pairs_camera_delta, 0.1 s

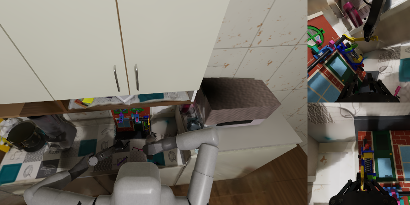R -29 219 1146, -6 -11 99, -100 2 -6, 4. L -184 268 1127, 82 -42 38, 49 87 -9, 21. Camera 1231, 2 -63 -77

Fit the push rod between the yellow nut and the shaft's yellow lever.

R: position x=+0 y=+5 z=+9 rotation rx=+5.7 ry=-0.3 rz=-0.3 grip=-3 | L: grip=+1
